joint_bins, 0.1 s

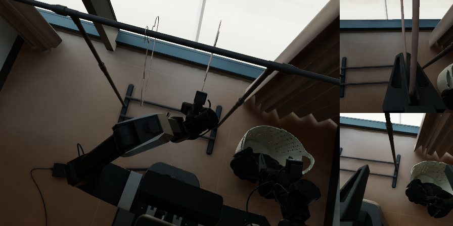R joints 6 65 -14 -23 5 0, 262 -285 994, 80 19 -57, 23 -97 0, 92. L joints -50 133 -72 -17 43 -34, 402 16 894, 81 3 -58, 5 -100 1, 5. Camera 100 31 1821, 23 8 -97, 33 -94 0

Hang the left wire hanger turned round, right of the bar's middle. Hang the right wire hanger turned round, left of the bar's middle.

128 128 128 128 128 128 255 128 126 124 135 128 128 0
